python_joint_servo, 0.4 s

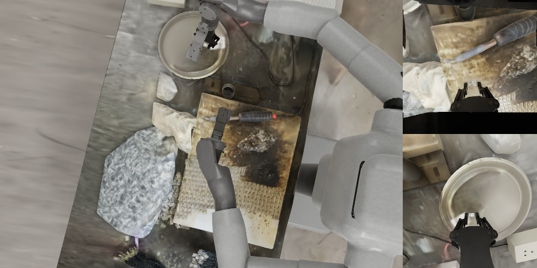R joints 61 37 -65 -34 -7 2 74, 524 -378 -5, 3 18 -98, 99 -16 0, 24. L joints -72 12 94 -77 -21 56 -53, 410 -31 14, -1 -17 -99, -100 7 -1, 32. Camera 432 45 1312, 2 -8 -100, -97 -25 0
right.servo_j([1.062, 0.650, -1.140, -0.602, -0.129, 0.033, 1.289])
right.gripper.move(0.024)
left.servo_j([-1.250, 0.206, 1.647, -1.336, -0.369, 0.970, -0.917])
left.gripper.move(0.032)

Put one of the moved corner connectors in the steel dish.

right.servo_j([1.088, 0.742, -1.132, -0.793, -0.119, 0.141, 1.363])
left.servo_j([-1.314, 0.265, 1.636, -1.425, -0.384, 1.007, -0.962])
left.gripper.move(0.033)
